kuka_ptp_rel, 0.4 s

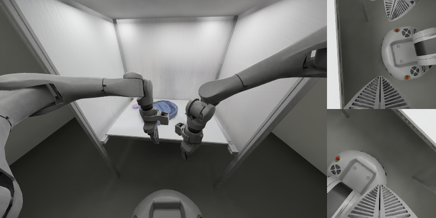R joints 71 -37 -134 -129 156 -37 -46, 326 -103 153, 1 1 -100, 60 -80 0, 0. L joints -42 47 92 -127 -28 67 -66, 396 65 203, -7 -14 -99, -98 19 4, 0. Base. Camera 46 26 675, 83 0 -55, -1 -100 0

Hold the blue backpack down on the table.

SET_base({forward 18.2, left 4.5, turn_left 0.00})
